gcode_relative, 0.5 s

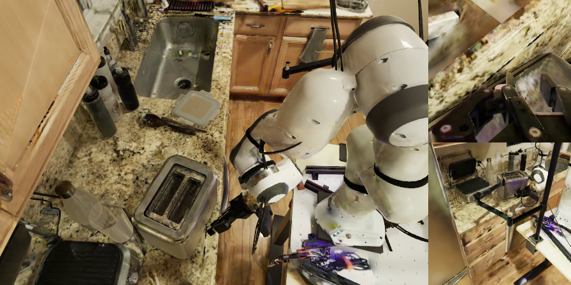R 394 138 50, 60 46 -65, 10 77 63, 36. Camera 328 399 934, 13 -56 -82, -97 -23 0

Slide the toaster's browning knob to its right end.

G91 G1 X0.4 Y0.5 Z0.3 A-0.1 B0.1 C0.0 S36.4
